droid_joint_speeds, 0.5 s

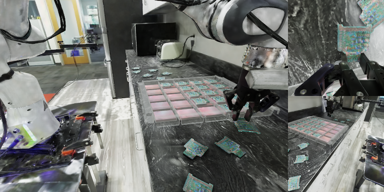R joints -39 47 27 -79 -19 121 -78, 697 -232 59, 3 5 -100, -92 39 -1, 29. Camera 334 -521 324, 17 88 -45, 98 -21 -3

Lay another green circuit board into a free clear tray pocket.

[0.39, -0.12, -0.25, -0.16, 0.16, 0.17, 1.62, 1.00]
